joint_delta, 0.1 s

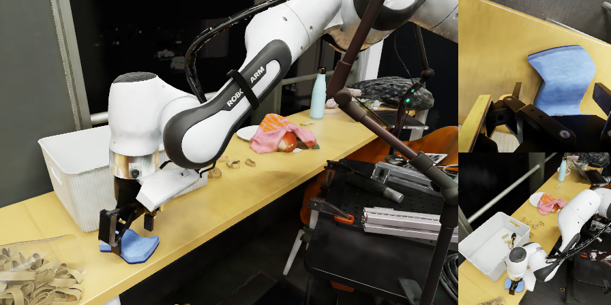R joints 20 67 21 -66 -29 136 47, 651 436 18, 12 6 -99, -2 100 6, 89. Camera 231 794 430, 44 -82 -38, -88 -47 0

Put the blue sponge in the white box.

R503518502526504500496499
